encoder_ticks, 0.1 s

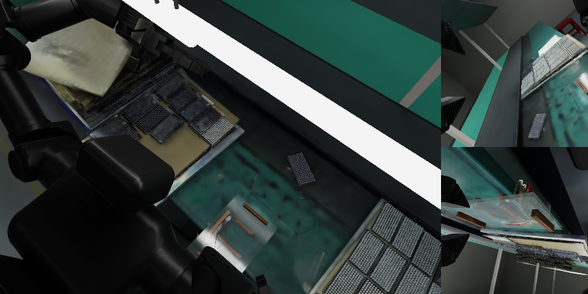R joints -23 -108 110 -116 64 12 -62, 137 -327 100, 57 77 -29, 3 33 94, 39. L joints 35 114 52 -100 -45 -50 26, 446 128 433, 22 -93 -30, 65 37 -67, 59. Camera 16 -266 1030, 38 30 -87, 62 -79 0
1790,820,3298,731,2776,2189,1340,39,2448,3340,2641,914,1536,1484,2343,59

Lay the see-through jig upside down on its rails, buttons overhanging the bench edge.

done
